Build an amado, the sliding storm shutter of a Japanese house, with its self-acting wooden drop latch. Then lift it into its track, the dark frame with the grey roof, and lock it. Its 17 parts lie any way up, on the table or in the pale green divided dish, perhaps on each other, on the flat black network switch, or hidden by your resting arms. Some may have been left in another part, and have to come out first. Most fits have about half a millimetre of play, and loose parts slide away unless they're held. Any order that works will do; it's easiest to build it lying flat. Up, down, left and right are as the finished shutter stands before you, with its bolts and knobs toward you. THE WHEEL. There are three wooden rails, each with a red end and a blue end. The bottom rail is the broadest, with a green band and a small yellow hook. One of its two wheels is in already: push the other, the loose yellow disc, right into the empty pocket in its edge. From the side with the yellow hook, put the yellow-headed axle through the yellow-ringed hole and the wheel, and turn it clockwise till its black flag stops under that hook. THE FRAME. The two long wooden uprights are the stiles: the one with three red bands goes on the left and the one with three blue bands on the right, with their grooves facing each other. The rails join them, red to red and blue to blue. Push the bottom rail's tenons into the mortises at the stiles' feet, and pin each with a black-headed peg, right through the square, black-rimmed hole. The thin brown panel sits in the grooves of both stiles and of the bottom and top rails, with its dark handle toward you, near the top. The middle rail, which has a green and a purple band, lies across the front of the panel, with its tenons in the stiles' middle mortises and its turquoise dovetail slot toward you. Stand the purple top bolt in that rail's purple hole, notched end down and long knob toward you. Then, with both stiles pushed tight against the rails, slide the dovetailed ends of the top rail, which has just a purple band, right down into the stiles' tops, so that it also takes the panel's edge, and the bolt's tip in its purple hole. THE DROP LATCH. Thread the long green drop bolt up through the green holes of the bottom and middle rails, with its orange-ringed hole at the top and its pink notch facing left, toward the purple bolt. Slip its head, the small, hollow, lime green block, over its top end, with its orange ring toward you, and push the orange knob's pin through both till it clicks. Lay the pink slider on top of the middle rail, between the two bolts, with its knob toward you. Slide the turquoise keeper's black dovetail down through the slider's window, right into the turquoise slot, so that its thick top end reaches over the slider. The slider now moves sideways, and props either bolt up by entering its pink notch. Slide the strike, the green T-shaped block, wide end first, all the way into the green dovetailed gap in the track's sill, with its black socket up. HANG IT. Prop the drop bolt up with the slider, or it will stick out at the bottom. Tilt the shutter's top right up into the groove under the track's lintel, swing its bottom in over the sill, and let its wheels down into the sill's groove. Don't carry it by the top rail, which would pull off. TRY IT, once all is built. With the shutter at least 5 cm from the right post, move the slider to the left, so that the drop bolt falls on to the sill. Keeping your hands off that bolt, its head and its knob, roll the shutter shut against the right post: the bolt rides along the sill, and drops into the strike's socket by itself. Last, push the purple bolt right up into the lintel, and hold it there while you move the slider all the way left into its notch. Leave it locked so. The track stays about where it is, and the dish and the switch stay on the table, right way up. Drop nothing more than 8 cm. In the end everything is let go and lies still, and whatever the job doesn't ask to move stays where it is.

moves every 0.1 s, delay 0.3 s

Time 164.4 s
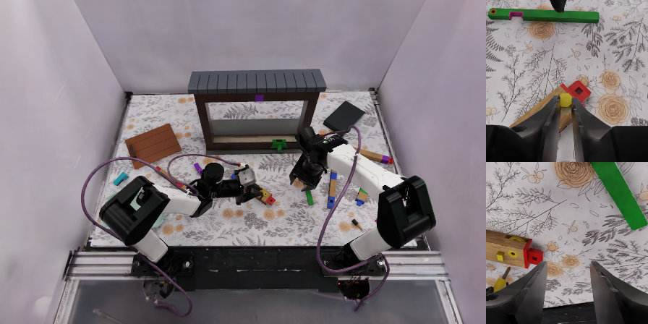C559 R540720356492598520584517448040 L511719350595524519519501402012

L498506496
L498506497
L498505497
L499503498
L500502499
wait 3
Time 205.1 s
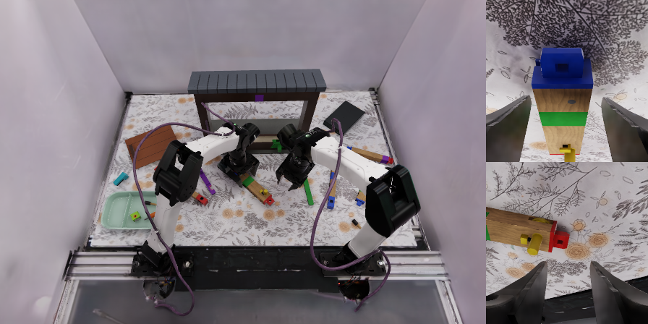C559 R529717355493599512579513440040 L494738370500600500570500572065

hold
hold
hold
hold
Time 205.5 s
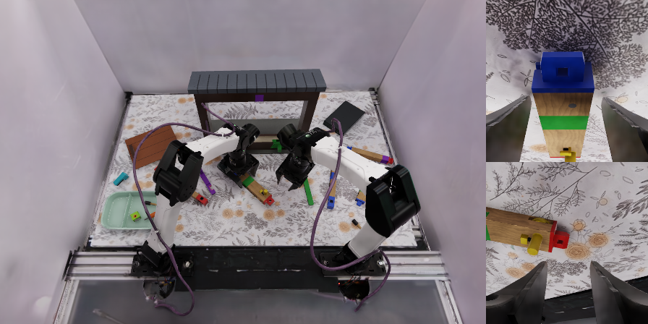C559 R529717355493599512579513440040 L494738370500600500570500571065

hold
L499500499500500500460
L500499500500500500460
L500499500500500500460
L500499500500500500462
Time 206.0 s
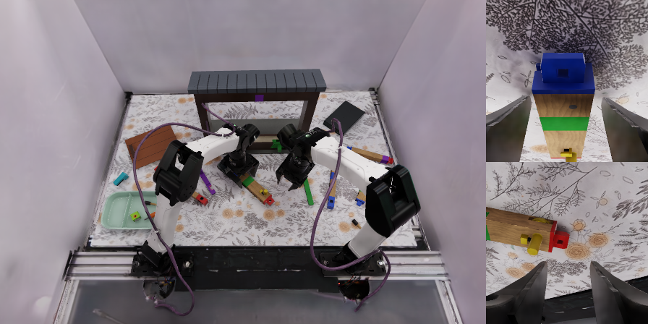C559 R529717355493599512579513440040 L494739370500600500570500571060

L500498500500500500461
L500499500500500500461
hold
hold
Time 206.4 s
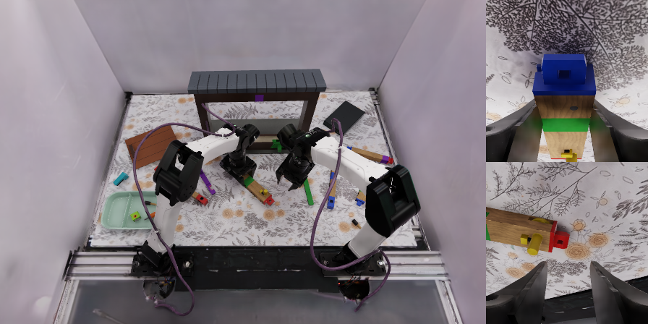C559 R529717355493599512579513440040 L494739370500600500570500571040

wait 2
R524493499507491500500 L500490500
R549486499514482499500 L500482500
R570477498522474497500 L500474499
R578463505530469496500 L501466500
R576461508534466490500 L502469501
R577467507533464483500 L502474500
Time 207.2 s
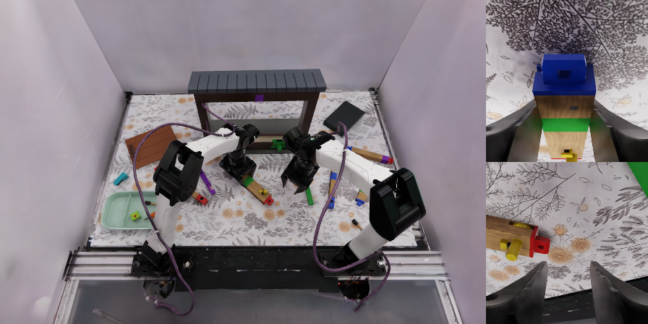C559 R541718352494599514584513447040 L494738370498600499570502571040

R579472507531465475500 L502480499
R582472507530466469500 L502482500
R557477509522473474500 L503482501502500497490
R532483510515480481500 L504482502502500497490
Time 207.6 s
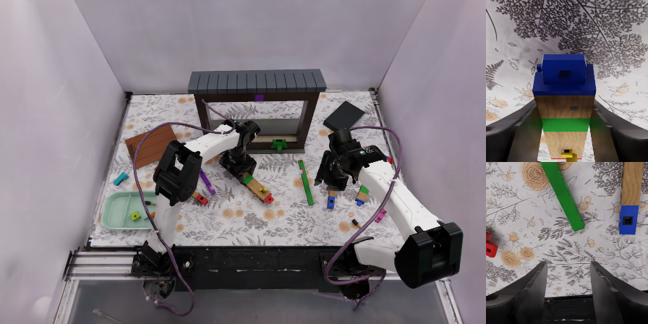C559 R561708352492592538593520470040 L494735370497600498570503571040

R511490512509486489500 L504482502502500497490
R504493512506491493500 L504484503502500497490
R502494511506495496500 L503490501
R502494511506497497500 L501498499
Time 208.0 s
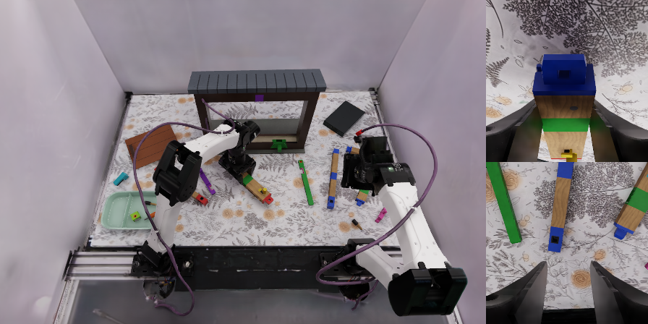C559 R578703351500585552600504492040 L493734370497600498570503571040

R501494510506498498500 L500503498
R501495507504499499500 L500504499
R501497503 L501504499
R501498501 L501504499
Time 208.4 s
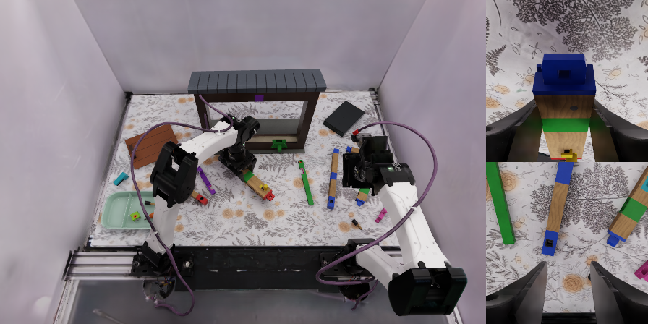C559 R579703353500584554600501498040 L494729371499600501570500571040

L501504499
L501504499
L500504499
L500504499
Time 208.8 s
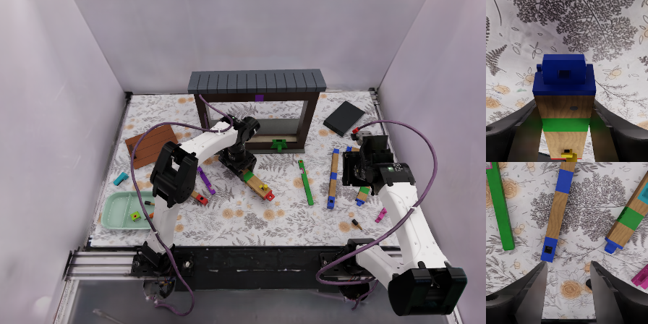C559 R579702355500582557600500499040 L494729370499600501570500571040

L500504499
L500504500
L500504500
L500504500
L500504500
L500503500
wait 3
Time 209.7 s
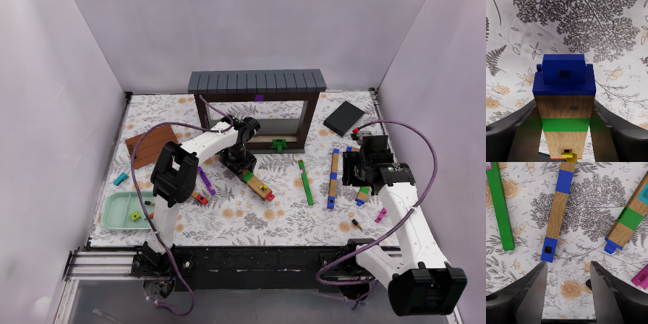C559 R579702355500582557600500499040 L494730370499600500570501571040

L503494490501514500490
L507488480501528500490
L510483470501542500490
L511478464501550500490
L509475463501553500490
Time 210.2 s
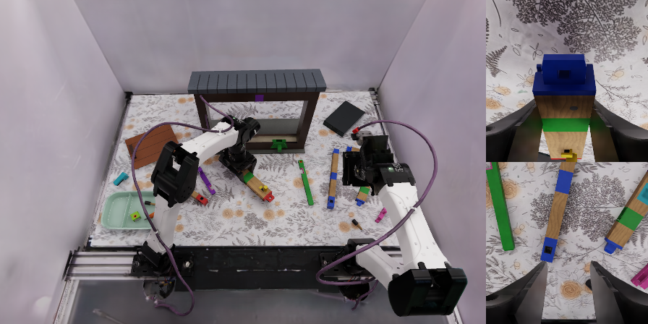C559 R579702355500582557600500499040 L494730369499600500573501568040

L507472465501554499490
L507471466502555498490
L507471467503555498490
L508475467503556497490
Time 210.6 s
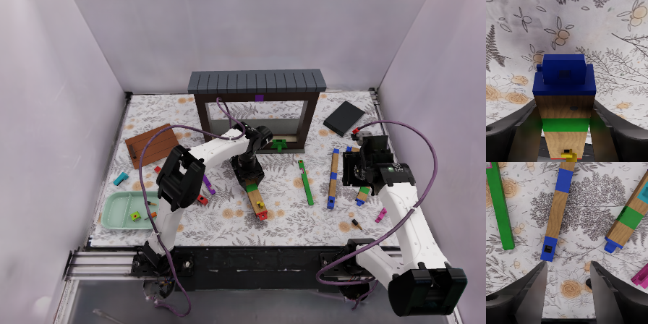C559 R579702354500583556600500499040 L499729357497600498597503522040

L507479467502556498490
L506485467502555498490
L505489467501555499490
L504494466501555499490
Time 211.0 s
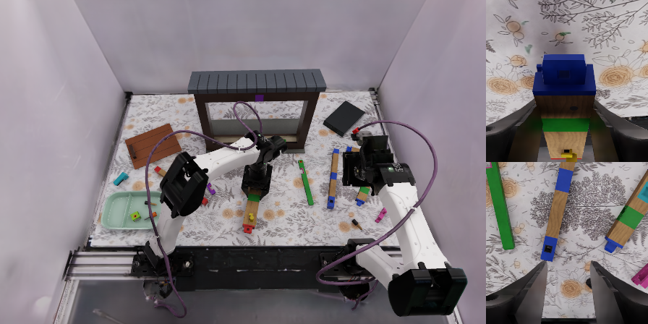C559 R579702354500583556600500499040 L504726348498600500597502476040

L505498467501555499490
L506503468501555498490
L508505469502555497490
L510508472502553496490
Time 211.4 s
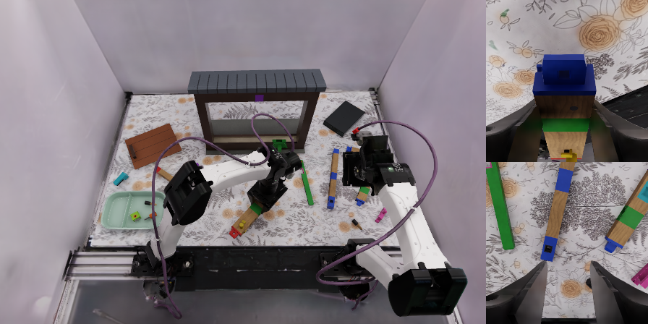C559 R579702354500583556600500499040 L507726336498600499571501430040

L511510474502551496490
L510514485502536495490
L507519495502522495490
L504513503502510496490
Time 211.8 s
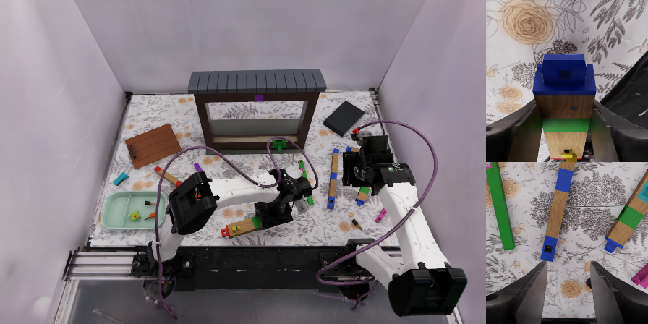C559 R579702354500583556600500499040 L509731324496600499526500403040

L503506507502504496490
L503499507502502497490
L501499506
L498498505
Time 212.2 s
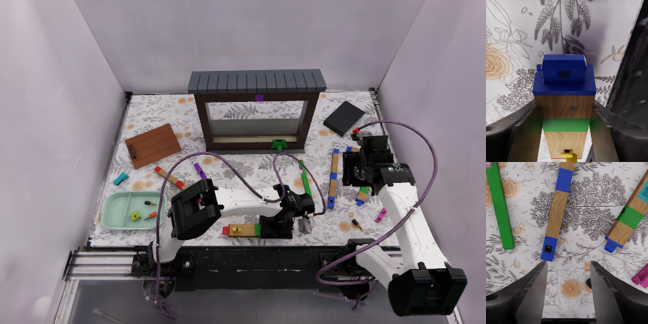C559 R579702354500583556600500499040 L510737320498600499501499400040

L498498504
L498498504
L498498504
L498497503
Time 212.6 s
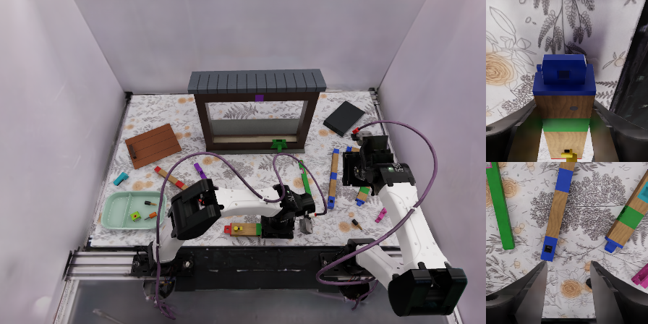C559 R579702354500583556600500499040 L511737321500600500499500400040

L499497502
L500497501
L501496501
L501496500
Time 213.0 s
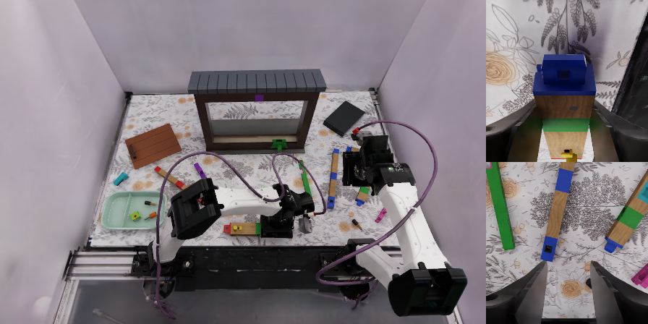C559 R579702354500582557600500499040 L511737321499600500500500400040

L501497500
L501498500
hold
hold
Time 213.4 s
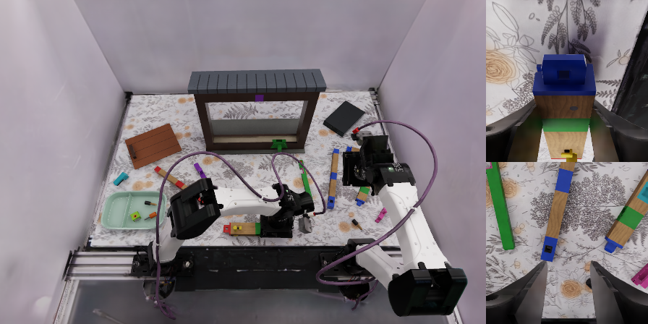C559 R579702354500582557600500499040 L511737321500600500500500400040

hold
L500503500
L501506500
L501508499
L501511499500500500490
L500510499
L500508499
L500506499
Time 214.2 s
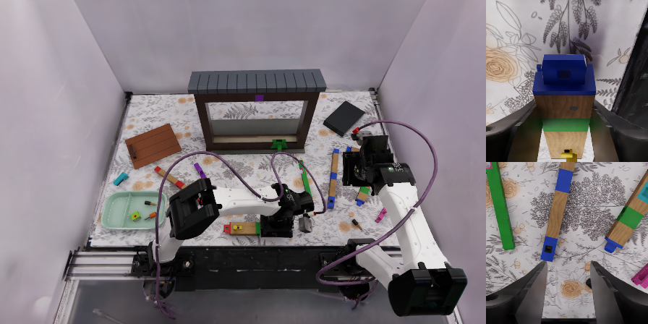C559 R579702354500582557600500499040 L511737321500600500500500400040

L500506499
L499506499
L499506499
L499506499
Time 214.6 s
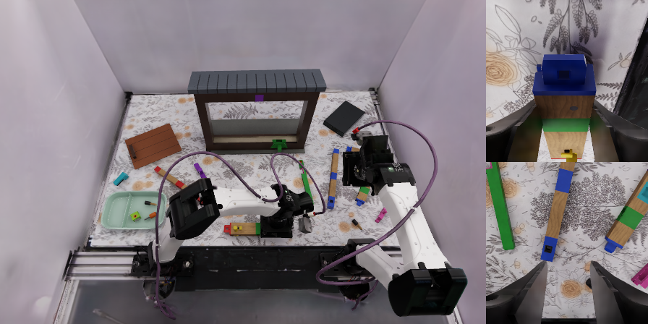C559 R579702354500582557600500499040 L511737321501600501500501400040

L499505499
L499505499
L498505499
L498504499
L499503499
hold
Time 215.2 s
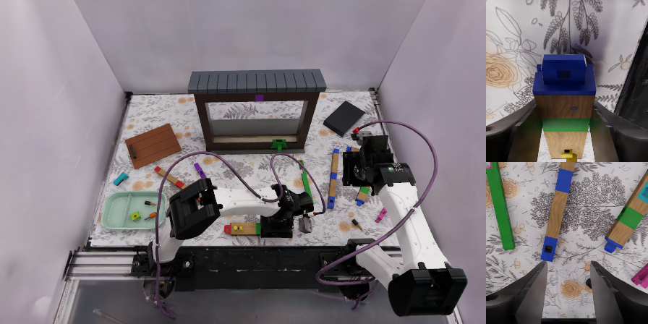C559 R579702354500582557600500499040 L511738322501600501500501400040

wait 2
R498516511488503501500
R497532522477507503500
R496548532466510504506
R495560533460513504506
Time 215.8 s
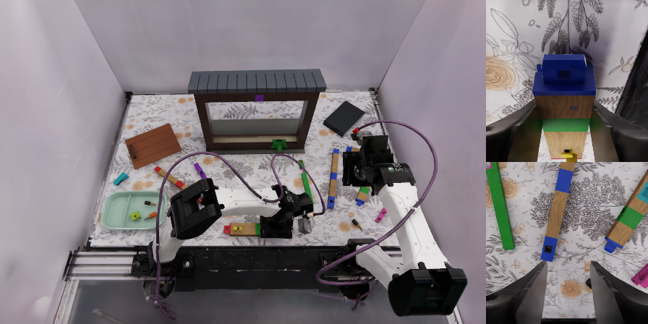C559 R579702355500582557600500499040 L511739321500600500500500400040

R495560527459514504505
R495548524462515503500
R496530513474511502500
R496518497482507501500
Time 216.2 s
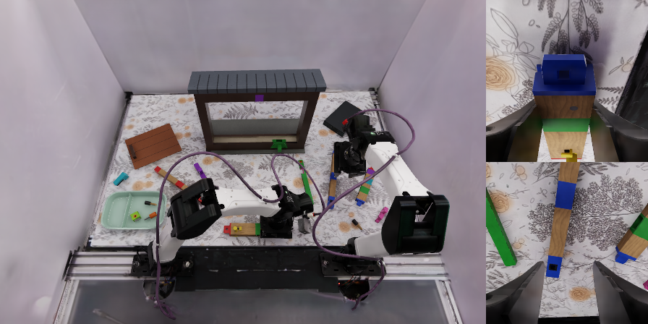C559 R578716366502596527599501490045 L511739321500600500500500400040

R497505481489504501500
R498497482493502501500
R499497487495501501500
R499498489496501501500
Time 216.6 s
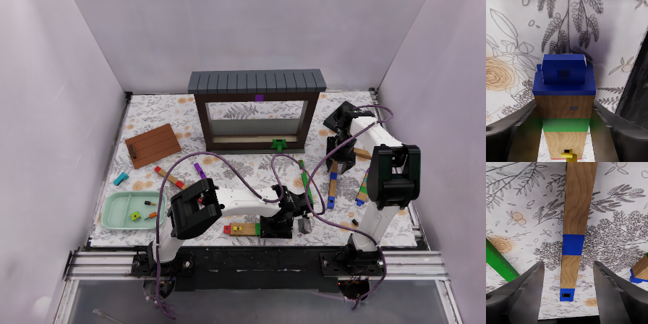C559 R577727375502600505598499481045 L511739321500600500500500400040

R498498490497501501500
R498498493
R498498495
R499499497
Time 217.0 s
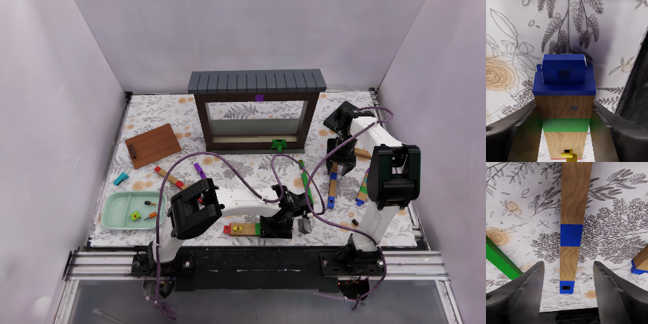C559 R577726372502600501598498479045 L511739321500600500500500400040

R499499498
hold
R499502499
R500503498
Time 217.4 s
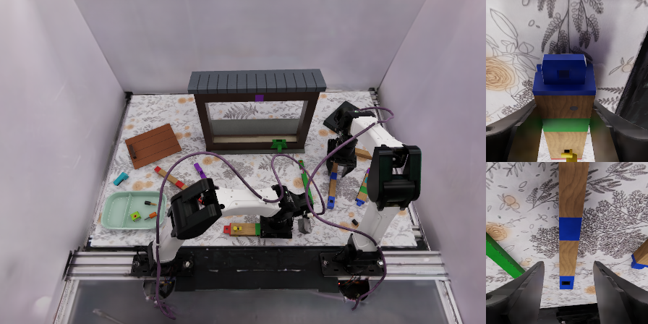C559 R577726371502600500598498479045 L511739321500600500500500400040

R500503499
R500502499
hold
hold
hold
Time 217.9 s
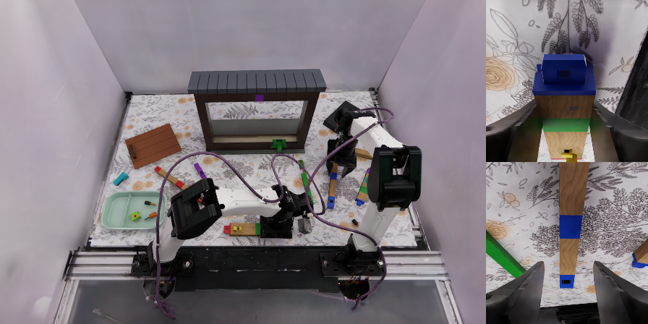C559 R576726371502600500598498479045 L511739321500600500500500400040

R500509501
R500516501
R500520501
R501517503
R501516505501501501500
R500516505
R500517504
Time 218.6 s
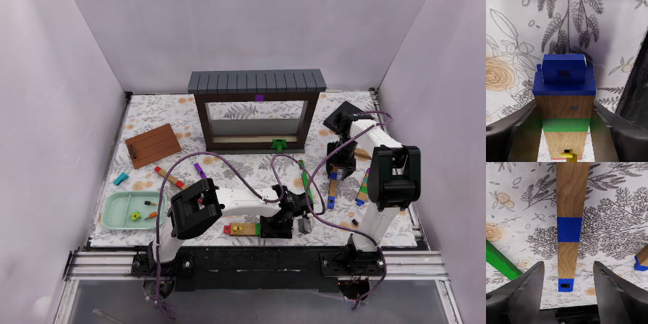C559 R577729369502600499598498479045 L511739321500600500500500400040

R501517503
R501518503
R501519502
R501518501
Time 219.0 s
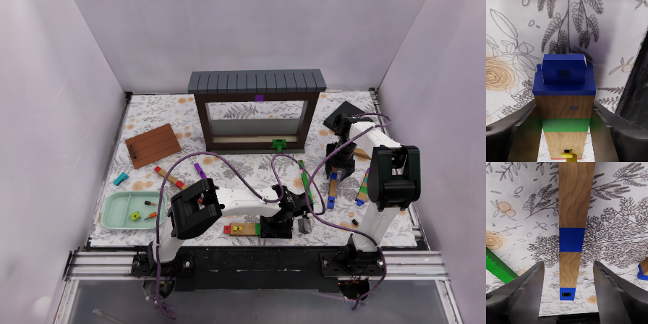C559 R576731370501600501598499479045 L511739321500600500500500400040

R501516501
R501513501
R501511501
R501511500
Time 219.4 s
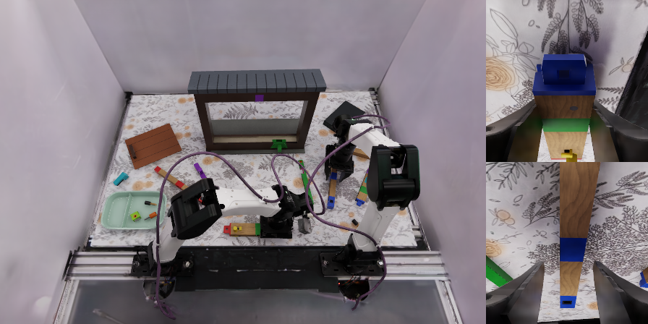C559 R576733370501600501598499479045 L511739321500600500500500400040

R501511500497501500500
R501510500
R501506500
hold
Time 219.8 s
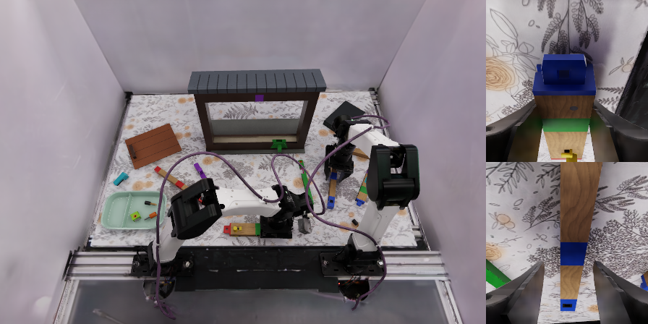C559 R576734370501600501598499479045 L511739321500600500500500400040

R501498501
R501498501
R500498500
hold
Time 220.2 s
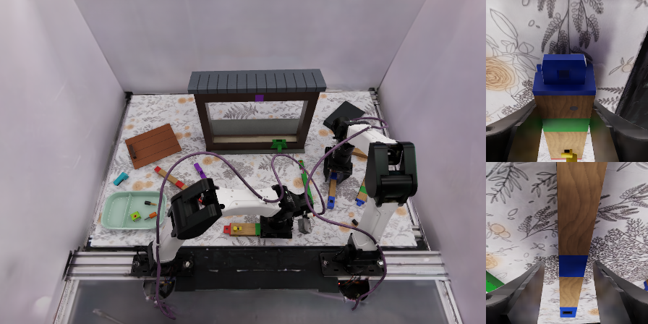C559 R576737370501600499597499478045 L511739321500600500500500400040

hold
hold
hold
hold
R500498501
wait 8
R501499502
R502499502501501500500
R502499502
R502499502
R502499501501501500460
R501499501501500500460
R501499501501500500466
R500499500500500500481
R500499500500500500481
R500499500500500500481
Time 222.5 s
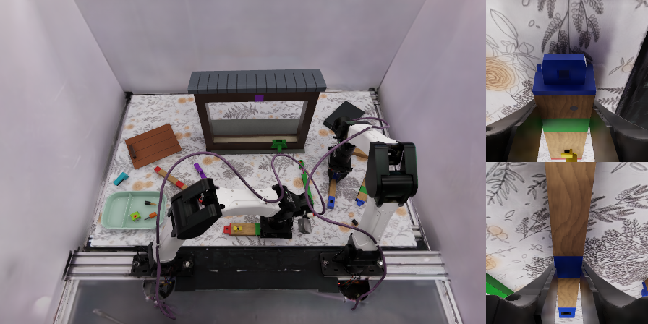C559 R577737370501600499597499477020 L511739321500600500500500400040

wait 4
R501486500
R501472499
R520464495
R539462490500498499490
R561467478498496499490
R572473470496492499490
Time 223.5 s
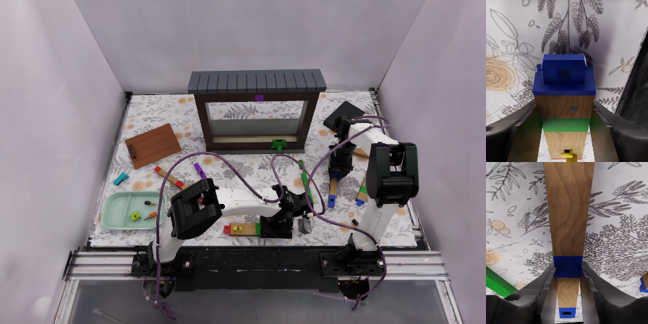C559 R577733371501600501597499477020 L511739321500600500500500400040

R540480460495486499490
R505484454495482500490
R461493458496481500490
R434503461495484501490
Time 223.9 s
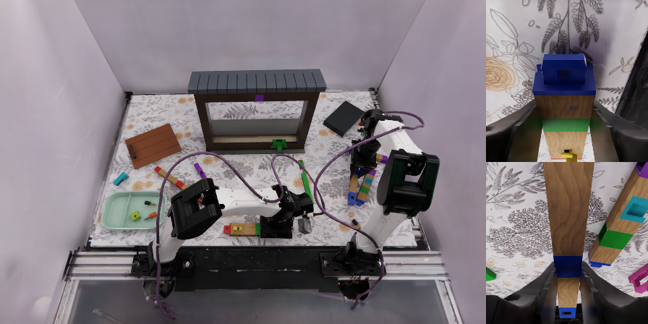C559 R598722366501600503596500472020 L511739321500600500500500400040

R423512470494488501490
R421517476494494501490
R422518481495499501490
R423517483496502501490
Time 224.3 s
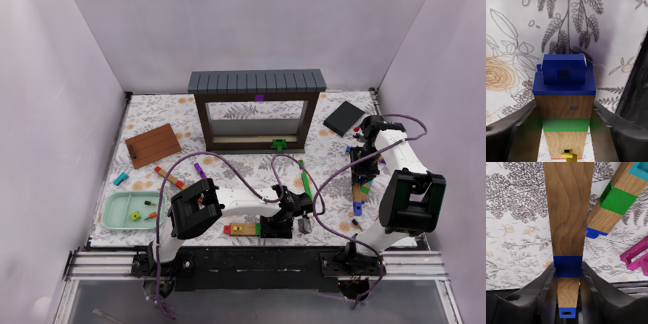C559 R586718357501600505599499490020 L511739321500600500500500400040

R432515488498504501490
R441515490497505500490
R452517492496506499490
R456518494495505499490
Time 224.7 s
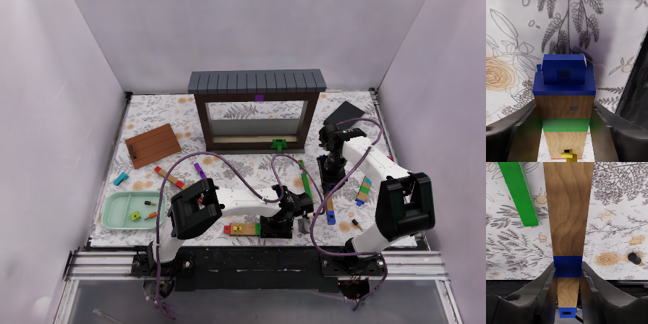C559 R562721351500600502600500500020 L511739321500600500500500400040

R457515497497504499490
R456512499498503499490
R453511499499503501490
R448510498498504503490
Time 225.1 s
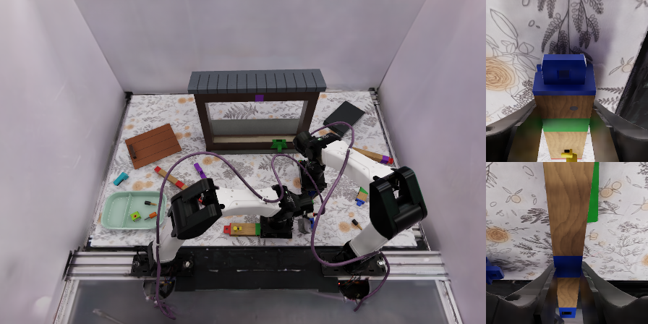C559 R547724347501600500600499499020 L511739321500600500500500400040

R461517498498503501490
R473524498497503499490
R486532499497503498490
R492535500498502498490
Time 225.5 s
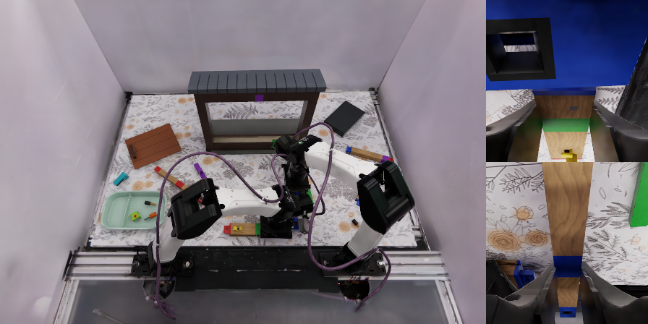C559 R534725347499600502600501499020 L511739321500600500500500400040

R496530499
R499525496497500497490
R500518495497499497490
R500515494497499497490
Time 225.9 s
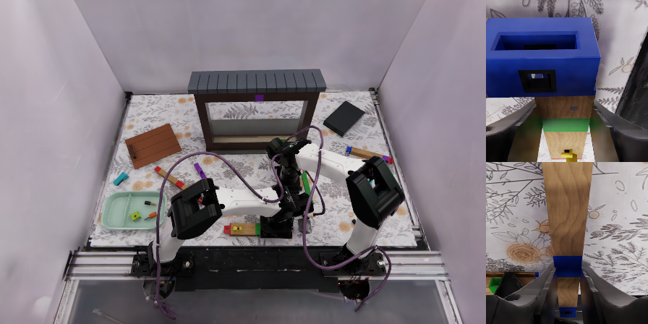C559 R529730348498600502600502496020 L511739321500600500500500400040

R502515493496499497490
R502515492496499496490
R503514492496499496490
R502509494497499497490
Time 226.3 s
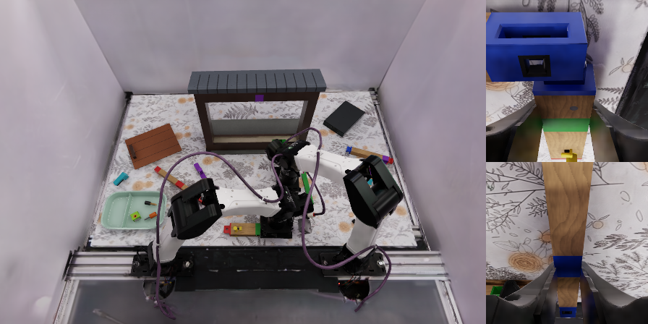C559 R529732348497600503600503496020 L511739321500600500500500400040

R501503498
hold
R501499501
R500499501
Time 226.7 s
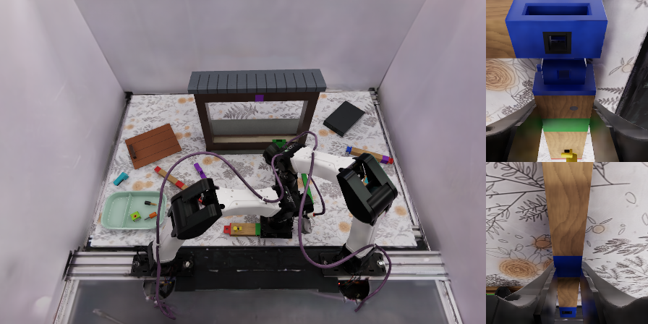C559 R529736346500600499600500497020 L511739321500600500500500400040

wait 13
R499499500
R497499500
R496499499
R494499498
R495499499
R497499500
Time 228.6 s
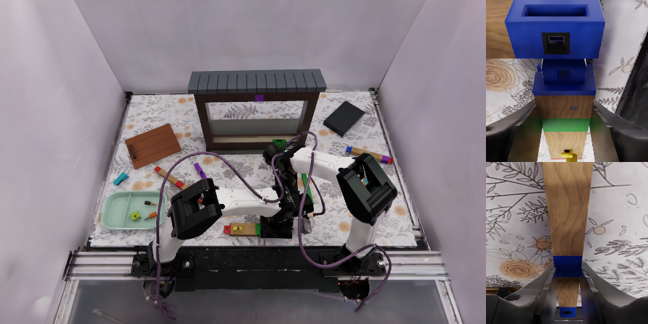C559 R529736346500600499600500497020 L511739321500600500500500400040

R498499501
hold
hold
hold
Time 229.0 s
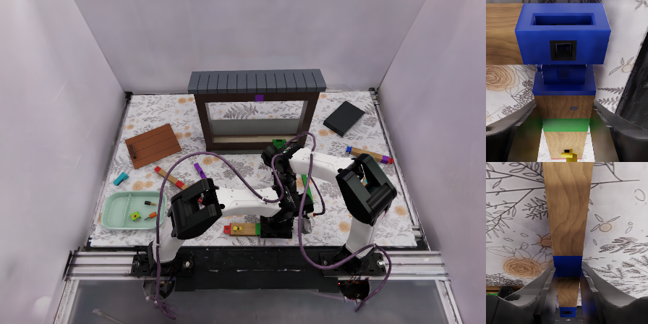C559 R528736346500600500600500497020 L511739321500600500500500400040

hold
hold
hold
hold
hold
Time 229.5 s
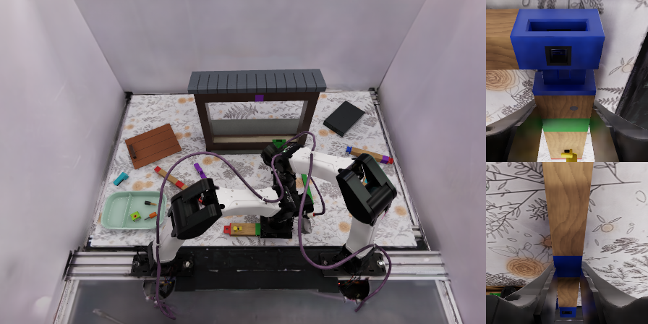C559 R528736346500600500600500497020 L511739321500600500500500400040

hold
hold
R499500500500499500490
R497501500
R498501500
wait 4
R499500500
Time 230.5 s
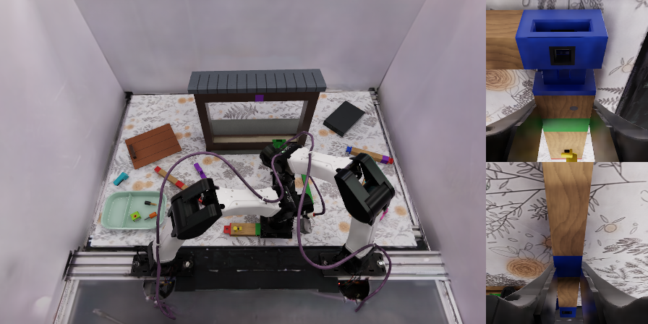C559 R527736346501600500600499498020 L511739321500600500500500400040

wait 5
R498500500
R497500501
R497500501
R498500501
hold
hold
hold
R498500500
